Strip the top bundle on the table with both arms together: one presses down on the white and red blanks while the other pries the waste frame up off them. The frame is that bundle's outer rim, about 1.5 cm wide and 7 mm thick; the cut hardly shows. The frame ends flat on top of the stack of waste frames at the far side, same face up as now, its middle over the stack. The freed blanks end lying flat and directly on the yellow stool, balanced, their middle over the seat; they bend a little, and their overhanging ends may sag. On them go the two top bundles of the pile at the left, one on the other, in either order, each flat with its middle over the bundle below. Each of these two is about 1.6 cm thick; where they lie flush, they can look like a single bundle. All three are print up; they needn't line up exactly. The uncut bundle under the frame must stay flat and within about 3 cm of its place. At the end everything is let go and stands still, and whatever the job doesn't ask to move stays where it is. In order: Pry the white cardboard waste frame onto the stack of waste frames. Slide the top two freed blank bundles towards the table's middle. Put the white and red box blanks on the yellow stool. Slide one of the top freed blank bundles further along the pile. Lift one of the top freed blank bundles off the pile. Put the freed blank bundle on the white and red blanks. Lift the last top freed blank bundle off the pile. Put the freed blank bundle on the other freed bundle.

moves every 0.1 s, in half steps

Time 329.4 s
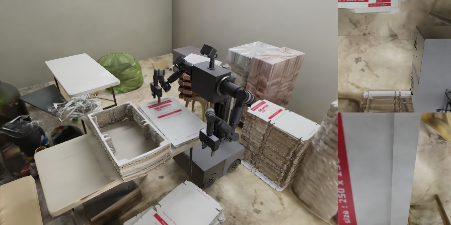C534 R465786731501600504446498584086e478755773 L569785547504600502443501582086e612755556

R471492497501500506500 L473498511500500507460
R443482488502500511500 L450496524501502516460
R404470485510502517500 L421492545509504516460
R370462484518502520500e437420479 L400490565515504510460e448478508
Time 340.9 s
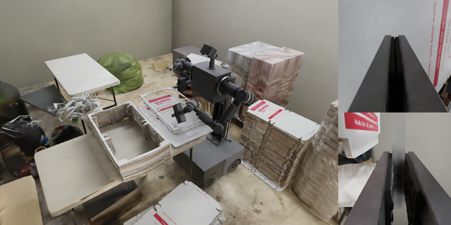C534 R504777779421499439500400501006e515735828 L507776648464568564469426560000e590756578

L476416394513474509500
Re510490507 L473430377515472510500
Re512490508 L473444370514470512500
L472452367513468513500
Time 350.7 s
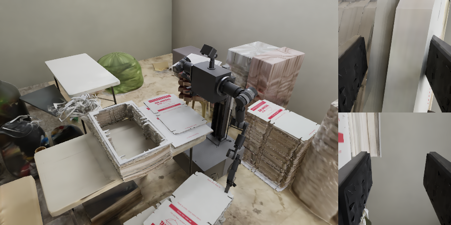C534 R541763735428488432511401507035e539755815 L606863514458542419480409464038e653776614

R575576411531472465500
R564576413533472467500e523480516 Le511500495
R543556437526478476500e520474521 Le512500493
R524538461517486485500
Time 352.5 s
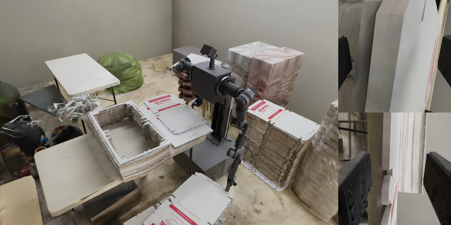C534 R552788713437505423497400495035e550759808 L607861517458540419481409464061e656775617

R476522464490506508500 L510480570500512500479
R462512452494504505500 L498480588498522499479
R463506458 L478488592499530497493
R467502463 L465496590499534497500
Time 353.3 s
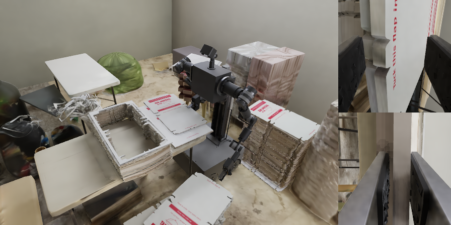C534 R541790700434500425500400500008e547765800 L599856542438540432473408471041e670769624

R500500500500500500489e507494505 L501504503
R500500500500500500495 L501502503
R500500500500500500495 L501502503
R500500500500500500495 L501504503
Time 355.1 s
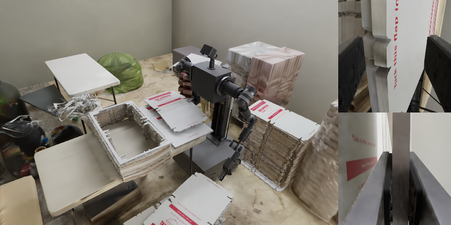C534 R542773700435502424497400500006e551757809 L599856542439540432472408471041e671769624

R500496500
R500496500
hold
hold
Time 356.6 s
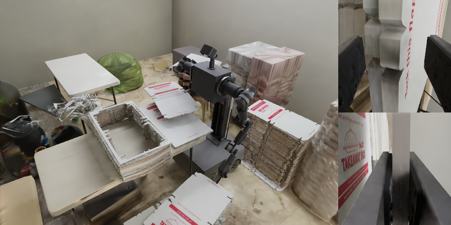C534 R532762733424501435499400500006e546739825 L590863539439540432473408470041e661774619

R455470634501518498495 L485508490
R449474635501518498495 L488508489500498500500
R445478634501518498495 L487506487
R437484631503520499495 L493504493500500500460
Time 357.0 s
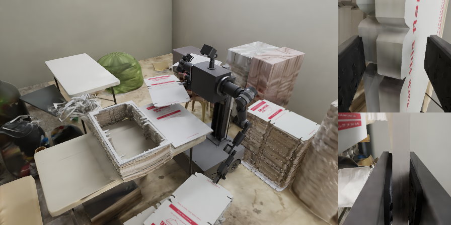C534 R520757762415502447497400500006e535726833 L587864537440540431473408470031e658775617

R432490628503522499495 L497500498500500500460e505500489
R421500623501522498495 L500500500500500500480
R414508618501524498495 L500500500500500500482
R405520607503526499495 L500500500500500500483
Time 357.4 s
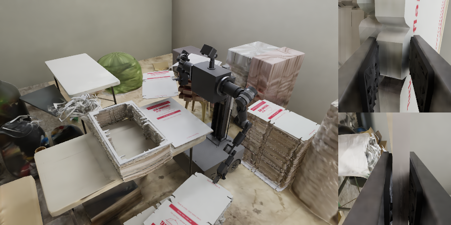C534 R503758788407504463495400501006e523718835 L587864538440540431473409470018e659775616

R396532599503526499495 L500500500500500500483
R387546580501524498495 L507500505
R382556567503524499495e465480498 L516500509
R381564554501524498495e473490496 L529500515500502500490
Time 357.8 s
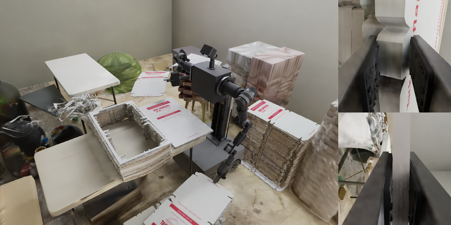C534 R478769805402506481494400501006e514714834 L589864539439540431473408470018e660775616

R382568548502524497495 L538500519500504500490
R381576532499522497495 L549500524500506500490
R383582522499520497495 L554500527
R400590487498510499495 L547500523500504500490
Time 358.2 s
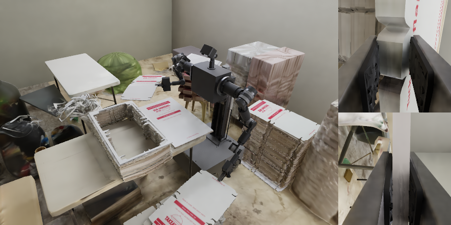C534 R453787810401509495491400502006e512720833 L599864543437540433472408471018e668772616

R416598457498502499495 L536500518e530488491
R446596419498494496494 L518500510
R472588396498486496494 L503500502
R477592392496486495494
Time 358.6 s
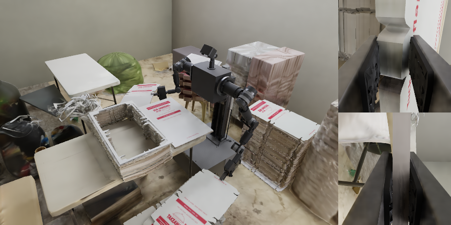C534 R443809792402513488487401502006e514737826 L602864545436540434472408471018e671771616

R472596399497492491495
R464600410496500488494
R461604422496506485494
R467590441495506487494e485560437
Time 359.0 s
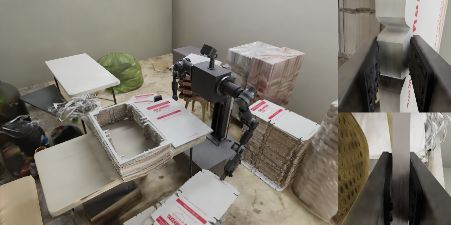C534 R437831773403522487477403504006e514754814 L602864545436540434472408471018e671771616

R475576459497506491494e486548442
R481554478499504494494
R491540489
R495530497
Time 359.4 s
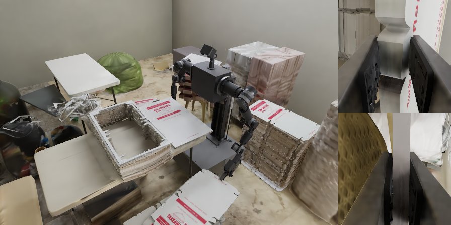C534 R434843768404526488473404505006e513761805 L602864545436540434472408471018e671771616

R497524498
R497512501
hold
R499500504
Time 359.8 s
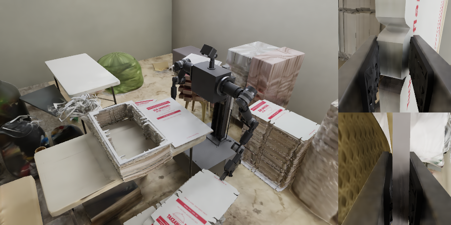C534 R433845767404525488474404505006e513763802 L602864545436540434472408471018e671771616

R499500504
hold
hold
hold
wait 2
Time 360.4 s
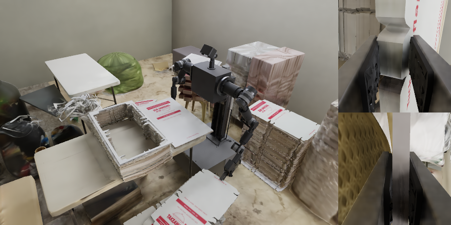C534 R433845767404525488474404506006e513763802 L602864545436540434472408471018e671771615

R504522501506500487514 L500498500500502500540
R508544503511500476510 L500500500500502500540
R507548505507500476521 L502502501500500500533
R505544503506498480518 L500500500500500500510
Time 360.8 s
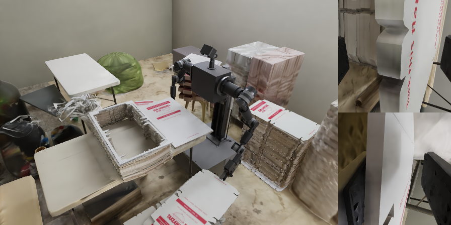C534 R434853769409540490460408498034e512762804 L603864545436540434472408472066e671771615

R503538499504498483500 L486504485
R501534498503500485500 L473510469
R529518503503500492500 L466510465500498500500
R560504505 L466508465
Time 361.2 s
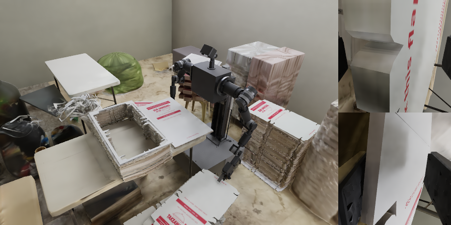C534 R437858769412546491454411494037e512761804 L597866539436540434472408471067e666773611

R567502505 L472506471
R566502506 L477506477
R538504504 L487502487500500500460
R510504500 L496500495500500500460
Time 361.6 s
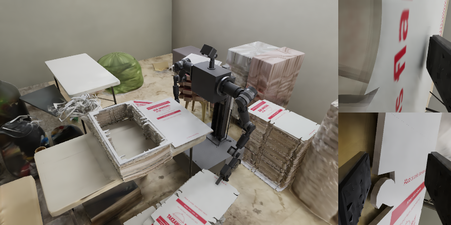C534 R448858771412546491454411493037e516761806 L593867536436540434472408471041e663775608

L500502500500500500460
L502502501500500500462
L502500501500500500463
L500502500501500498463
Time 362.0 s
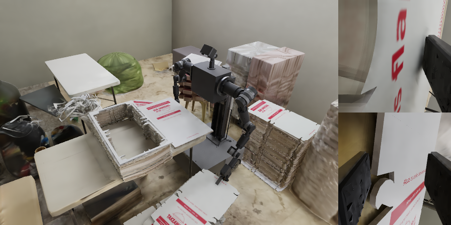C534 R448858771412546491454411494037e516761806 L593866535436540434472408472038e663775608

hold
hold
hold
hold
L500486500
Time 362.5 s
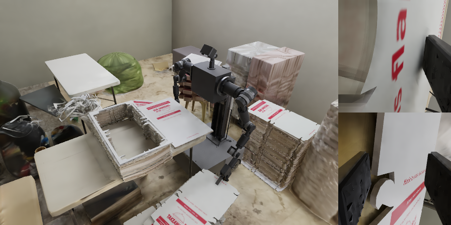C534 R448858771412546491454411494037e516761806 L593866535437540434472408471038e663774610

L500472500
L498452496499500502490
L494432491
L487398477497500501464
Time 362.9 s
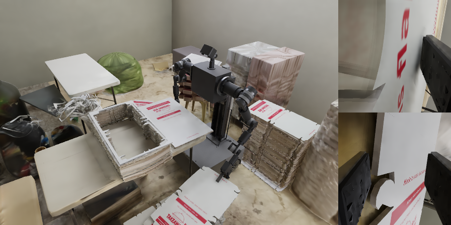C534 R448858771412546491454411494037e516761806 L592854534437541434471409471034e669771617

L478368461496502502466
L468364444498504503469
L460370431499506502474
L452380418497506501476
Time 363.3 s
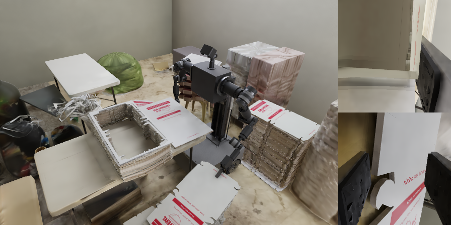C534 R448858771412546491454411494037e516761806 L584826521434540436471408473021e671769621

L446386409496508502479
L440392401498508503481
L437400394496508502483
L439396391494510501485
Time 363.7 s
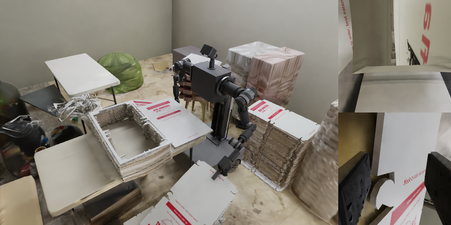C534 R448858771412546491454411494037e516761806 L572806500430540441471408473016e664773603

L443392393494512501486
L451384401495510504485
L463384412495510504483e484464382
L480392433495508504481e493462408
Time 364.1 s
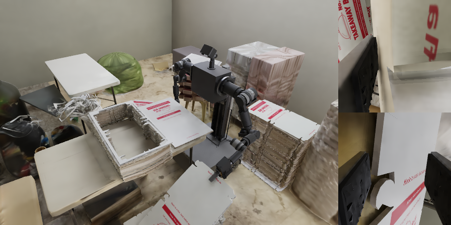C534 R448858771412546491454411494037e516761806 L563785481425539446468408478024e662768576

L491398450497506505479
L505402465498508503476
L513398475497508505475
L525396488495506504473e521464466
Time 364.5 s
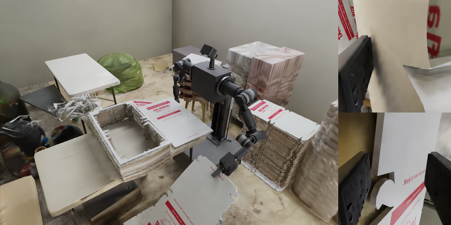C534 R448858771412546491454411494037e516761806 L566766475422538450468408479030e666757563

L536392498495506504472e520468478
L535370502495508507471
L530348506495508507468
L517336507494506508465
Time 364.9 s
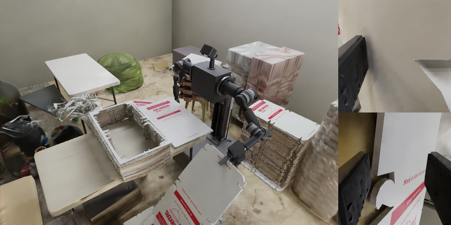C534 R448858771412546491454411494037e516761806 L573740476419536455468407482037e671747556

L508330506492506512464e485448451
L498330506491506513463e477442448
L491328506494504513463
L487344505492504512490
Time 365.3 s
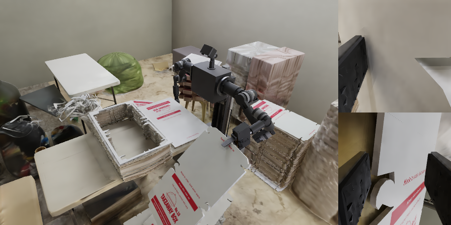C534 R448858771412546491454411494037e516761806 L572706478414529457474404487038e669733545

L485362504492504512490
L486398503494502508490
L490426500495500507490e494460484
L496458499497500505490e491486492
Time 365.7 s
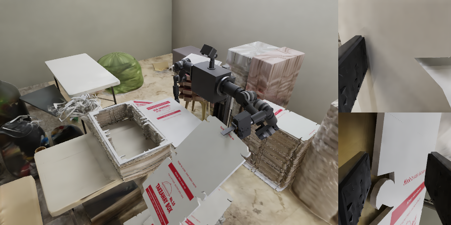C534 R448858771412546491454411494037e516761806 L569689479413525458477403489038e668721540

L501478498
L501486498
L501486498
L501484498
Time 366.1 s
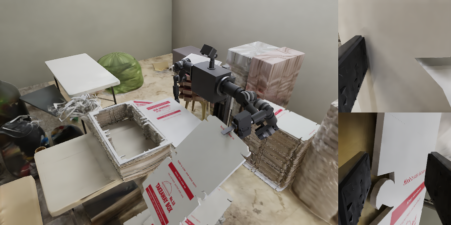C534 R448858771412546491454411494037e516761806 L569689479413525458477403489038e668721540

L499486497
L499490497
L500494500
hold
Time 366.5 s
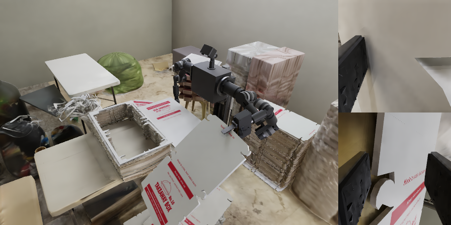C534 R448858771412546491454411494037e516760807 L569687479412524458479403490038e668720540

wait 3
R500474507500496500500 L501482503
R498448513498492499500 L501466506
R494406527497488505500 L500446510
R488370535494484508500 L498430513499498502490
